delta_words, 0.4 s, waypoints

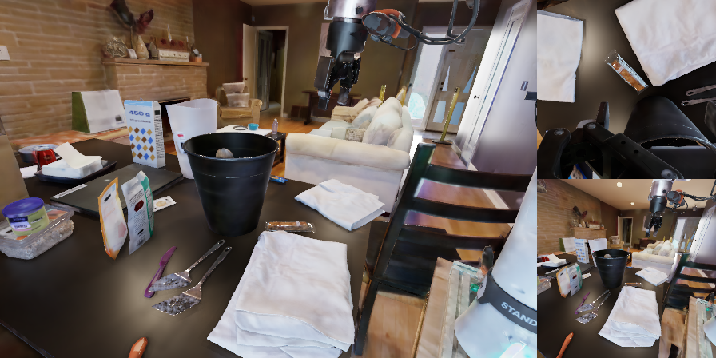R 150 82 608, -3 100 9, -65 5 -76, 88. Camera 487, 2 40 92, 100 -4 0

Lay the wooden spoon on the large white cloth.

R left 36 down 14 away 11 tipnear 2 cw 8 tipright 1
